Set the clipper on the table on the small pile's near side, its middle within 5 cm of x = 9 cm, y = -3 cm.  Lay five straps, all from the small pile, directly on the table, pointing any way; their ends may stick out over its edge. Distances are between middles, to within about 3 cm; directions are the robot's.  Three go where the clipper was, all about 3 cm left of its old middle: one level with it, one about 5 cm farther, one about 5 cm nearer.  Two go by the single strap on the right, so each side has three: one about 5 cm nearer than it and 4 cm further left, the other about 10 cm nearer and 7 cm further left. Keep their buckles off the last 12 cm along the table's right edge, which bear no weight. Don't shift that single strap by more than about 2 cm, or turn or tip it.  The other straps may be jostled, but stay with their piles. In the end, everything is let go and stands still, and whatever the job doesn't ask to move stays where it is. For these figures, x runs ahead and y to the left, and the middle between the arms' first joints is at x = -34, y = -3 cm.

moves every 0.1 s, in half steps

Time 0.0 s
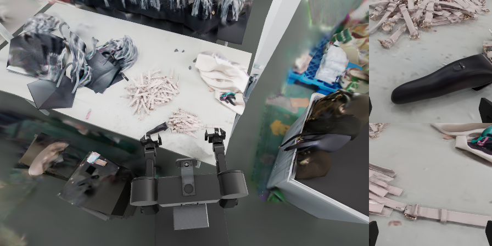C562 R543815404492533594600499509099e565816285 L431817397493534594600498508099e428816276

R503498501499496498500 L501500502497504502500
R505494504499490498500 L501496504493506504500
R513490506495480496492 L502490513488514511500
R526486507493472490492 L503484522484522516500
R537476512496466486488 L501474531481526518500
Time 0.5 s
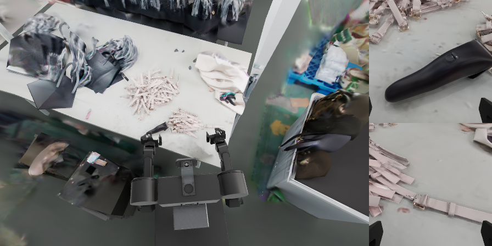C562 R543816403475539588596499528089e575813287 L433818398501547588600505496099e422814281

R536470517495460489493 L502476528477530520500
R537474516494460487488 L505476528476532521493
R544482516492462484492 L501484526474530522493
R538484513489460488487 L500486529474530522493
R539482515491460487492 L502490528474530522500
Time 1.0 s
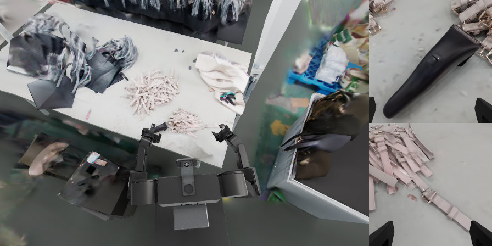C562 R548811403446548569577496564068e599800298 L436815403515569571592517464091e407807298

R536486514490458485488 L498488530474528522500
R535490513488460486493 L499490527471528522500
R539490515487462487488 L500490529471530522495
R538490513487460487492 L497490528473528521495
R537490516489466488489 L495492528471528522495
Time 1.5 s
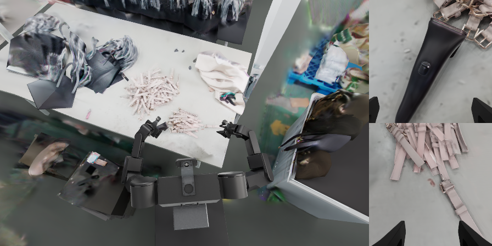C562 R552808402428559537544497590047e613784314 L439813408519587545574518435085e399796318

R536490517491472489494 L496496527471528522500e460418587
R528494510493482493495 L496494529471526522495e461408589
R524496510494492494500 L482494527470528527500
R518496505 L492494527470528523500
R513494508 L496496527470528523500e484366595
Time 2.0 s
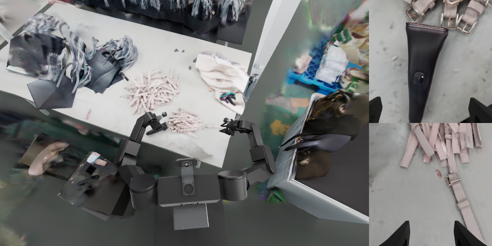C562 R555808402427564523531501595040e615777323 L443811412514598516548507413080e394775339

R510490508 L481496525475524527500
R509490506 L472496523477518527500
R508492504 L488502511481512515495e515426548
R504496502 L490504507489508512495
L500498507496504505500
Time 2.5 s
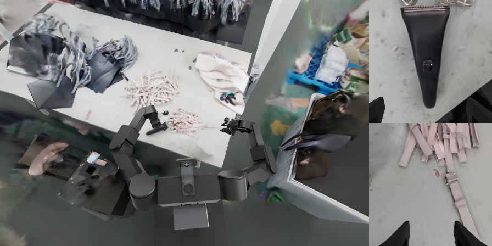C562 R556807402427564524531500595040e616776323 L439811415501600500536499407075e395754353

L506498506e507486510
L509496503
L506492506
L504492507
L505496504
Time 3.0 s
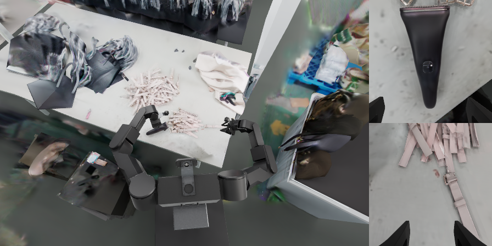C562 R556807402427564524531500595040e616776323 L439811415500600499535499406075e395753354

L507496503
L504496502
L504498502
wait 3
L501510494
L502518492
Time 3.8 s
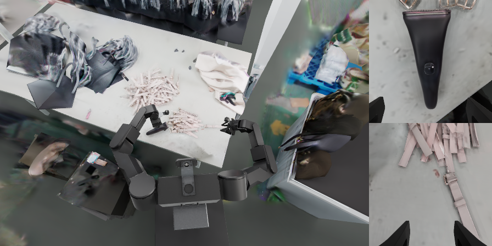C562 R556807402427564524531500595040e616776323 L440810416500600500535500406075e395753354

L501540483500498500500
L499562477e493498497
L498584472497498502500e499500498
L484584477496498508500
L479560502501496504500
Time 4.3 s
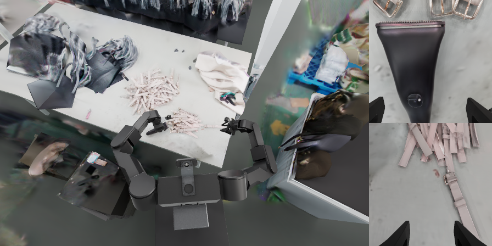C562 R556807402427564524531500595040e616776323 L443823413502600500536500407075e397754354

L483558507
L493550504
L499544503e522504512
L494534502e518500512
L486524507497500507500
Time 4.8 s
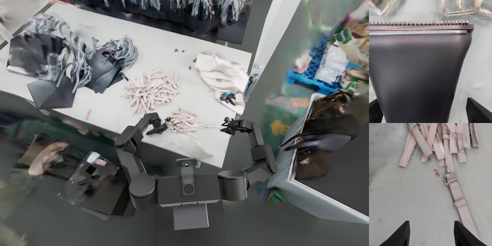C562 R556807402427564524531500595040e616776323 L441834415501600499538498408075e401756357

L491506511
L494498509
L494500502
L493502500
L494502499
L494502499
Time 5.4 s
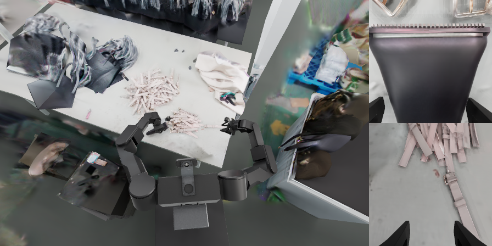C562 R556807402427564524531500595040e616776323 L441834416501600499538499408075e403756358

L494502499
L497502499
L496502498
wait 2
L499502498500500500491
L499502498500500500491
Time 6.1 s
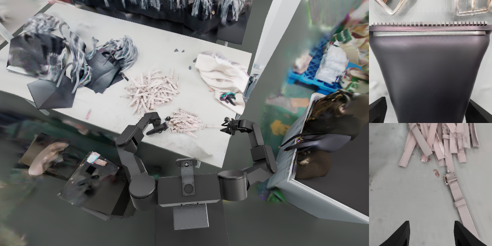C562 R556807402427564524531500595040e616776323 L440834416500600499538499408068e403756358

L500500500500500500482
L500500500500500500482
L500500500500500500482
L500500500500500500482
L500500500500500500482
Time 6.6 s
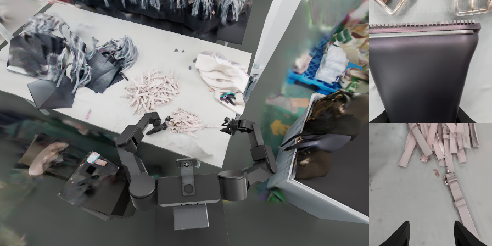C562 R556807402427564524531500595040e616776323 L440834416500600499538499408039e403756358

L500500500500500500482
L500500500500500500491
L500500500500500500491
L501498502500500500491
L499494503
L499486506
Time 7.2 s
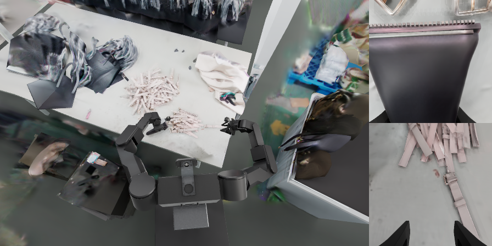C562 R556807402427564524531500595040e616776323 L440834416500600499538499407039e403756358

L500478507
L505458511
L512440511
L516432506504500495490
L517432496506500494490
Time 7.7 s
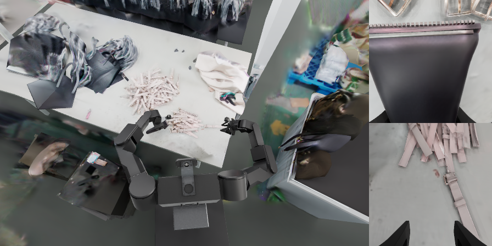C562 R556807402427564524531500595040e616776323 L442828416498600497538498408039e402753358

L512448485
L512460478e470466491
L512474485e483468499
L499480498504506502490
L499486503
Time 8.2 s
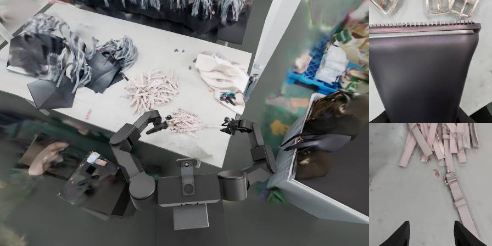C562 R556807402427564524531500595040e616776323 L443822412499600499538499408039e397749356

L499486503
L499486503
L498486504
L498490504
L499492503
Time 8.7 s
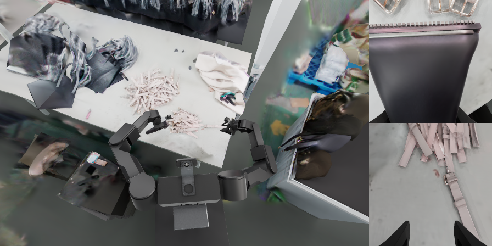C562 R556807402427564524531500595040e616776323 L443821412499600500538500407039e396748356

L501496502
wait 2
L511498495499504498490
L519498489499508498490
L547498473500522500490
L570498460500534500490e521484517
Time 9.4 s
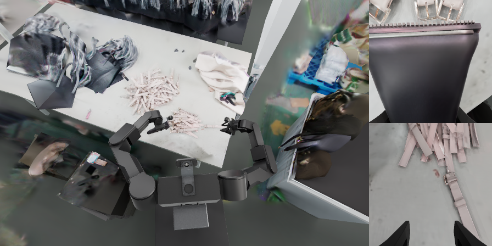C562 R556807402427564524531500595040e616776323 L447820410501600500531499405039e397748357

L594498446500546500490e532482527
L607496440499552503490
L626496437499554498490
L625498435502556499490
L615496438502554499490
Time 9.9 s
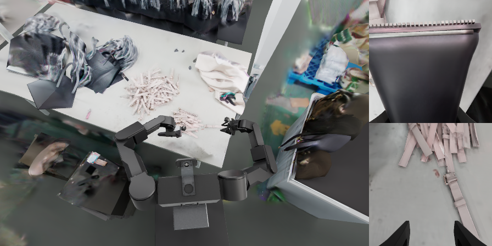C562 R556807402427564524531500595040e616776323 L470819396501600499491499400039e406746362

L611496435500552500490e573482537
L607504438501550502490e581482537
L601506439504552502490
L571540445502532499490
L540568449500512500490
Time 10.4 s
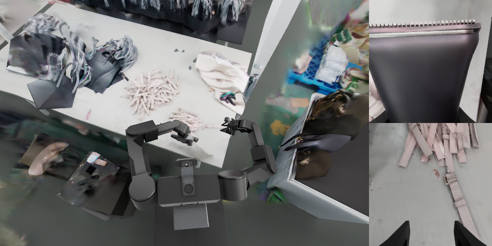C562 R556807402427564524531500595040e616776323 L490819385501600502458502409039e420745368

L513576465494504502490
L506566484494504502490e522532497
L504540514
L507526524
L508520516
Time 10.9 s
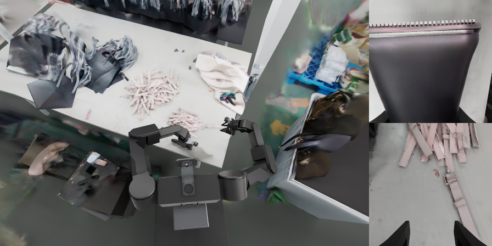C562 R556807402427564524531500595040e616776323 L490832382500600499457499410039e422752367

L508518509
L509514503
L509512499
L509510496500502500526
L509510496501502502526
